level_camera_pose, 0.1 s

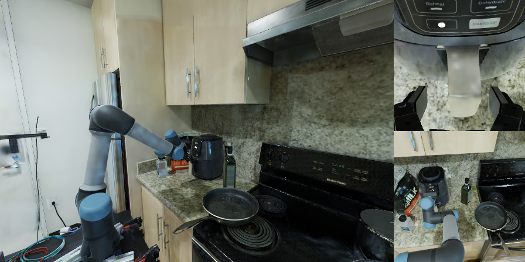R -57 414 1148, 44 82 37, 65 0 -76, 59. Camera 568, 0 15 99, 100 1 0
R486603537544582537565500424059

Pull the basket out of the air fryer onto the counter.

R486605538544582537564500424019
